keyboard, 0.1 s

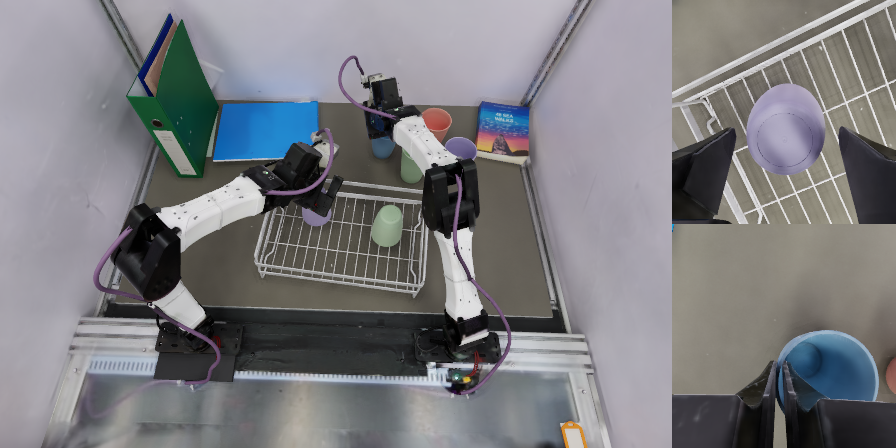R 104 867 770, -17 70 69, 96 -3 27, 6. L -56 829 524, 34 75 57, 85 2 -53, 85. Camera 970, 0 88 47, 100 0 0

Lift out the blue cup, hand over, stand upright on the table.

R> f1 x6 L> f3
